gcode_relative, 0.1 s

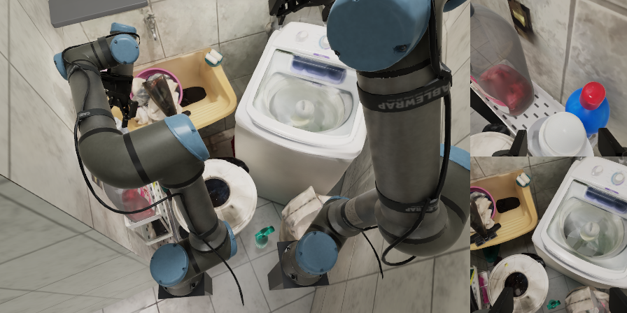R 376 -146 1525, 48 1 -88, 3 -100 0, 88. L 477 411 1095, -57 31 -76, 47 88 1, 68. Camera -132 25 1874, 49 -3 -87, -7 -100 -1

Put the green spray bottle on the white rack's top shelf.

T1 G91 G1 X8.3 Y5.1 Z-21.2 A-1.1 B2.2 C2.1 S85.7
T2 G91 G1 X10.8 Y-7.3 Z18.1 A0.0 B0.0 C-0.6 S67.8
